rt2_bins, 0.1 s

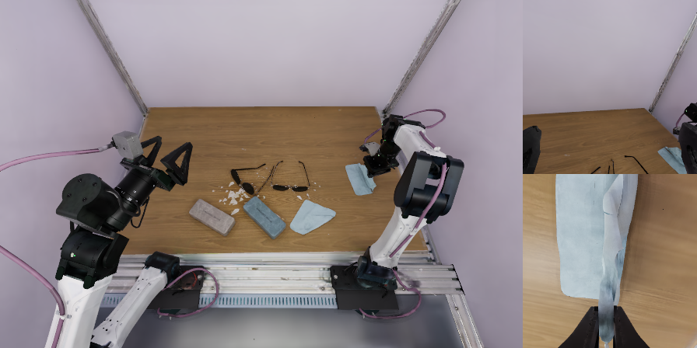R 351 -391 77, -2 0 -100, 26 -97 -1, 8. L 209 213 438, 90 -44 3, -43 -85 30, 91. Camera -113 15 852, 51 1 -86, 0 -100 0

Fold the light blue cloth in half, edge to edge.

0 125 137 122 116 126 128 255 128 128 128 128 128 128 0
